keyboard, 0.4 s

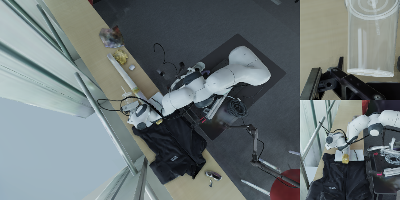R -183 1082 273, -37 68 63, 90 9 42, 88. Camera 1102, 0 96 28, 100 0 0

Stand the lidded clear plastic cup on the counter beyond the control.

-
